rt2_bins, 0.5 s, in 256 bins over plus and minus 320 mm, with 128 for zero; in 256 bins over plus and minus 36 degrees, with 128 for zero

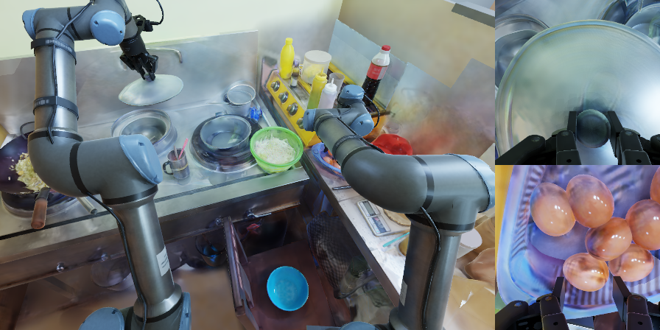R 719 -377 74, 0 0 -100, -81 -59 0, 47. L 772 366 392, 24 -4 -97, -17 -99 0, 30. Camera -72 -43 859, 67 3 -74, 5 -100 0

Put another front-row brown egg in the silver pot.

0 128 128 128 128 128 129 93 128 128 128 128 128 128 254
